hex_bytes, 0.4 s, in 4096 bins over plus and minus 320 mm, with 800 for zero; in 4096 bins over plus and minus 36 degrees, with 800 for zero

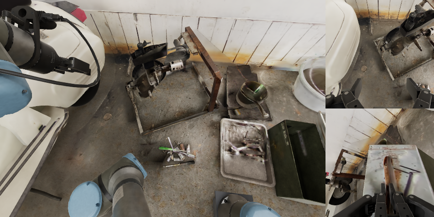R 753 661 175, -46 44 77, 56 82 -12, 11. L -305 323 335, 4 87 49, 99 2 -11, 88. Camera 939, -5 87 50, 100 5 0

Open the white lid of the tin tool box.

8188037E783F801835A71800800800800800800000
